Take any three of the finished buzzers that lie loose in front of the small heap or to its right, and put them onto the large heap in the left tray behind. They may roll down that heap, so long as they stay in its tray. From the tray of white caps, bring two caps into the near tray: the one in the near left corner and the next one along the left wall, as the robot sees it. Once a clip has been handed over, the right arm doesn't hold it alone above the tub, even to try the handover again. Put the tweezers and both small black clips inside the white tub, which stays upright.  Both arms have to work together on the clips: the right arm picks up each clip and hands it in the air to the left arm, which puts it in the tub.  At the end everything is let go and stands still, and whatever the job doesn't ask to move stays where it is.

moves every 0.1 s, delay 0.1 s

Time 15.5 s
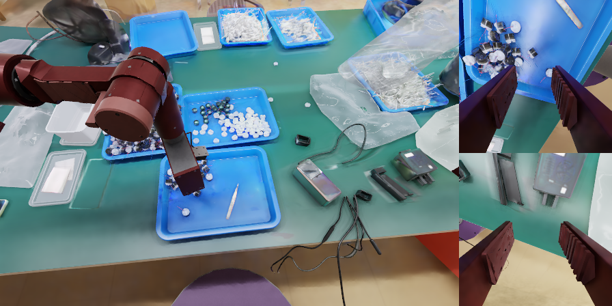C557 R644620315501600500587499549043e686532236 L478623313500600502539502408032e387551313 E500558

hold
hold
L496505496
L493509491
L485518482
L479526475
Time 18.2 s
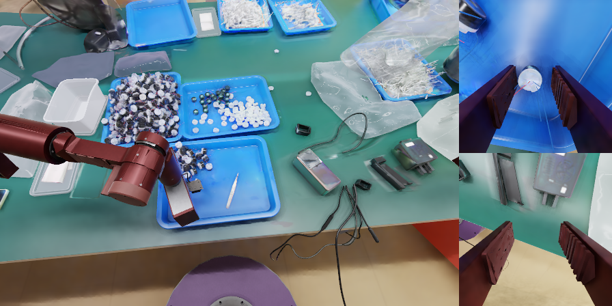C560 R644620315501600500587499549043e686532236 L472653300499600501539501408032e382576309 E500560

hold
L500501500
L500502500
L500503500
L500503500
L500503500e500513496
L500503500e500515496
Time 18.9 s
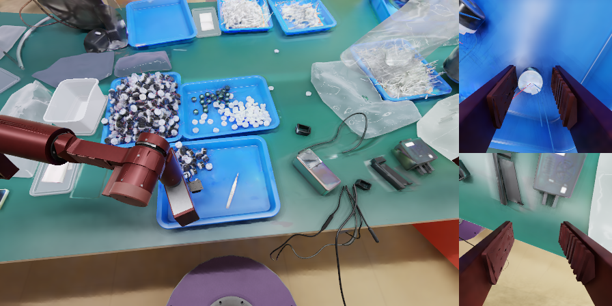C560 R644620315501600500587499549043e686532236 L472654300499600501539501408032e382577309 E500560

L500503499
L500500500
L500500500
hold
hold
L500499500500500500480
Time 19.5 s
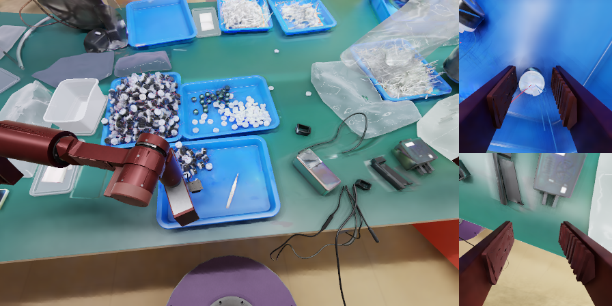C560 R644620315501600500587499549043e686532236 L472655300499600501539501408032e382580308 E500560

L500498500500500500480
L500499500500500500492
L500499500500500500494
L500499500500500500494
L500500500500500500494
L500492500500500500504
L500484500500500500490
L499469503500500500504
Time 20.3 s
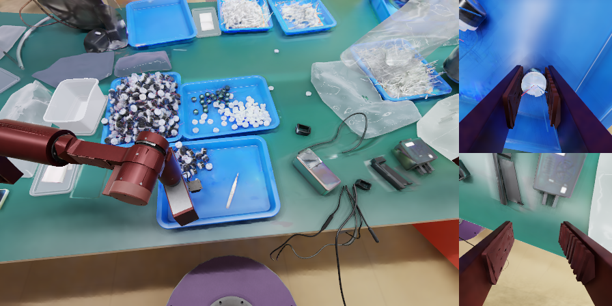C560 R644620315501600500587499549043e686532236 L472653301499600500540501408018e381579308 E500560

L497457504
L489460515501502500490e490487499
L481467525501503500490e483492495
L471477536500503500504
L465483544500504500500
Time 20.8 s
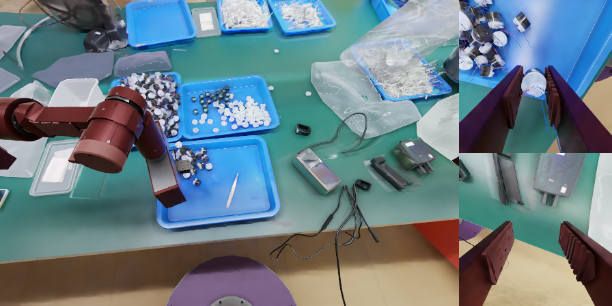C560 R644620315501600500587499549043e686532236 L466635308499600501535501406018e377572308 E500560

L462486547500504500500
L462485548500504500490
L461485548500504500504
L461485548500504500500
L462485547501504500490
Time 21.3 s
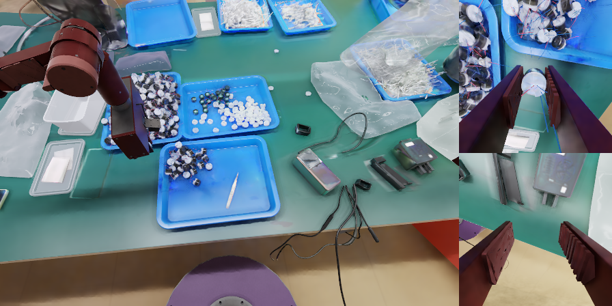C560 R644620315501600500587499549043e686532236 L447627333499600501526501403018e363567303 E500560

L462485547501505499490
L463486546500504500504
L465487544500503500500
L472488535500503500490
L478491527500502500490
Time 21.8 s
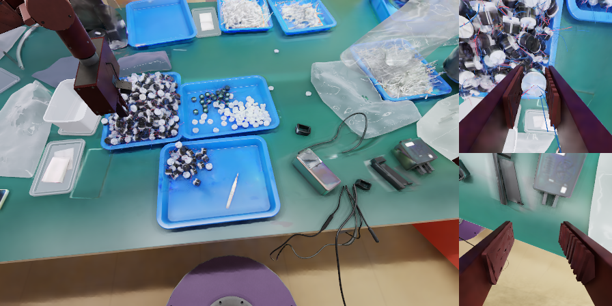C560 R644620315501600500587499549043e686532236 L428620357499600502517502401018e359563301 E500560

L485494519500502500504
L489495513
L495497507500501500490
L499499502
L500500500500500500504
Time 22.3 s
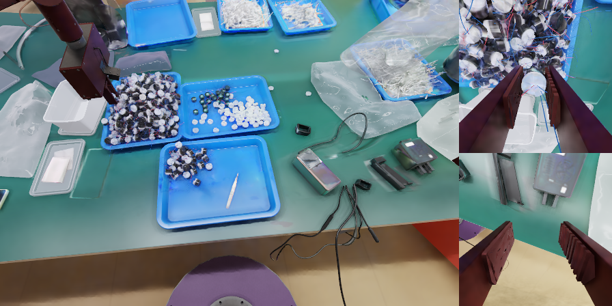C560 R644620315501600500587499549043e686532236 L421618364499600501515501401018e359561301 E500560

hold
L503508502
L506516504
L507527504
L507535505
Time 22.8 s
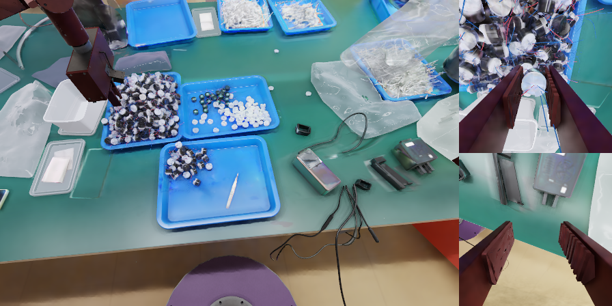C560 R644620315501600500587499549043e686532236 L423622365499600501514501401018e360562302 E500560

L503528502
L500518500
L500509500500500500514
L500502500500500500506
hold
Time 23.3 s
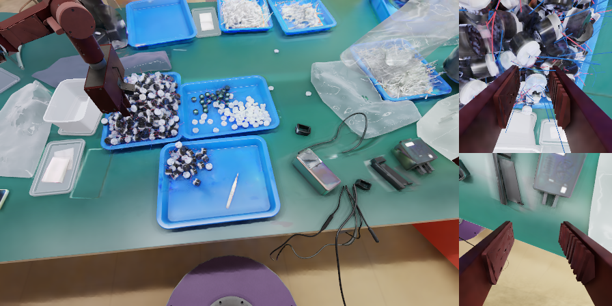C560 R644620315501600500587499549043e686532236 L424632366499600501515501401026e361567302 E500560

hold
hold
hold
hold
hold
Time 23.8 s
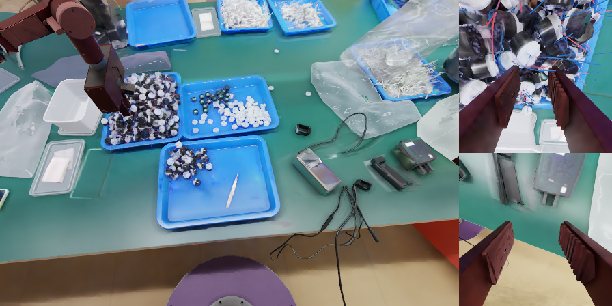C560 R644620315501600500587499549043e686532236 L424632366499600501515501401025e361567302 E500560

hold
hold
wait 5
L500492500
L501485500
L507477496501502500506
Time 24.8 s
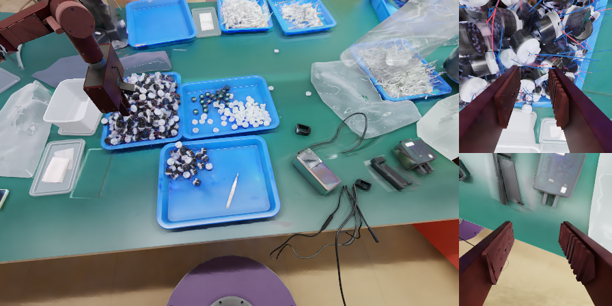C560 R644620315501600500587499549043e686532236 L424631366499600501514501401025e361566302 E500560

L513472492501504500506
L524482485500507500500
L534494479500510500500
L544503473500513500500
L549509469500515500500
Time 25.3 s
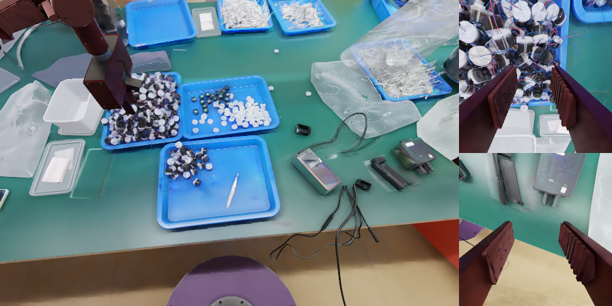C560 R644620315501600500587499549043e686532236 L436623359499600502502502400031e365563305 E500560

L551511467500515500500
L551511467500515500500
L551511468500515500500
L552511468500515500500
L550511469500515500500
